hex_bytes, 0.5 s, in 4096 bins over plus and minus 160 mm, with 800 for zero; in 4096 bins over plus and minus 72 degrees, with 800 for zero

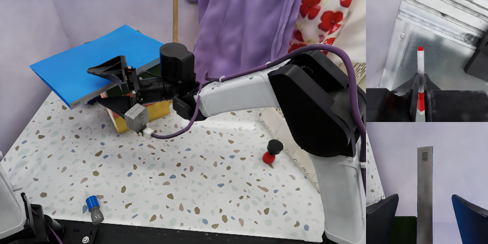R -192 331 393, -97 0 -26, 0 -100 0, 87. L -495 436 56, -20 90 37, 95 9 30, 8. Camera 568, 1 75 66, 100 -2 0

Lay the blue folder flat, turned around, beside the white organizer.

8007FD7FE7F980080576D800800800800800800FFF
